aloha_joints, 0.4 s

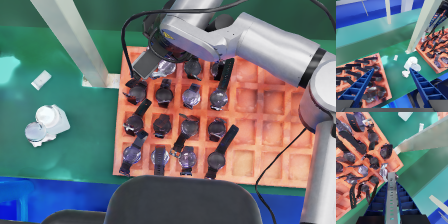R joints -90 -31 78 -73 91 -66 7, 443 29 169, 6 23 -97, 58 78 22, 22. L joints 33 25 56 -125 -88 -77 -37, 240 422 234, 75 -28 -60, -37 -93 -2, 102. Camera 124 -11 1142, 18 1 -98, 7 -100 0
[0.571, 0.432, 0.981, -2.173, -1.540, -1.336, -0.638, 1.00, -1.564, -0.545, 1.356, -1.267, 1.591, -1.153, 0.121, 0.21]

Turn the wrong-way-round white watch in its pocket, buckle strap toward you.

[0.571, 0.432, 0.981, -2.173, -1.540, -1.336, -0.638, 1.00, -1.572, -0.573, 1.341, -1.287, 1.571, -1.171, 0.712, 0.00]
